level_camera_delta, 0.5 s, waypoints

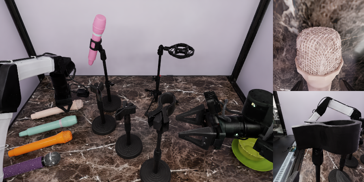R 116 383 314, -100 4 6, 6 1 100, 55. L -340 609 627, -7 100 5, 33 7 -94, 55. Camera 648, -1 64 77, 100 1 0

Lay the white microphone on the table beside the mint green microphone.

R500500500500500500501 L497492477487501501501
